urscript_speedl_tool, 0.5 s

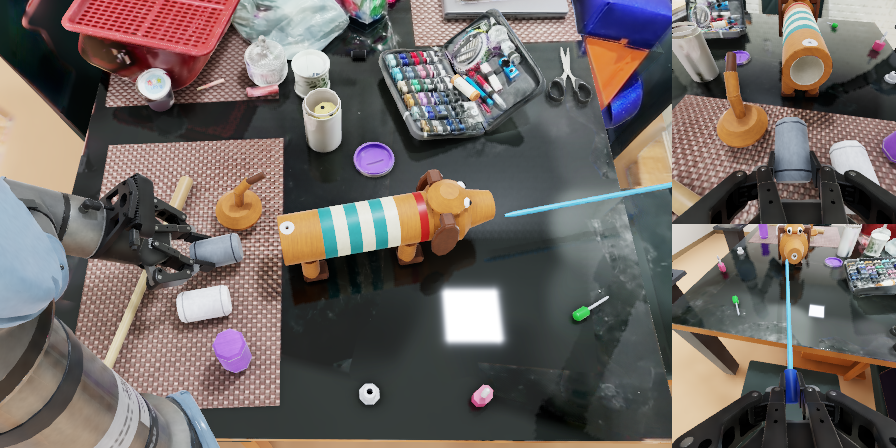R 546 773 497, -67 73 -13, -19 0 98, 16. L -214 818 398, 70 71 13, 19 0 -98, 42. Camera 854, -2 88 48, 100 2 0

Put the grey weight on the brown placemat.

speedl(in_tool([0.112, 0.154, 0.149, 0.70, -0.03, -0.77]), a=5) # right
rq_move(254) # right
speedl(in_tool([0.002, 0.001, -0.001, 0.00, 0.00, 0.00]), a=5) # left
rq_move(96) # left
